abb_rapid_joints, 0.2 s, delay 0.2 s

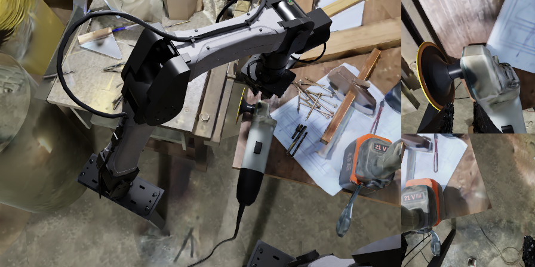R joints -41 90 110 -89 -17 -37, 273 -394 302, 44 2 -90, -1 -100 -2, 94. L joints -34 118 107 -80 0 -24, 328 14 123, -1 1 -100, -17 -98 -1, 19. Camera -70 -31 801, 33 17 -93, 46 -89 0
T_ROB_R: MoveAbsJ [-40.9,90.4,110.0,-89.5,-17.4,-37.2], vmax, fine, tool0;
T_ROB_R: g_MoveTo 94.0;
T_ROB_L: MoveAbsJ [-33.5,118.0,107.2,-79.8,0.1,-24.0], vmax, fine, tool0;
T_ROB_L: g_MoveTo 18.9;

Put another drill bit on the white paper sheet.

T_ROB_L: MoveAbsJ [-24.9,106.4,93.8,-77.8,-0.5,-13.8], vmax, fine, tool0;
T_ROB_L: g_MoveTo 22.6;
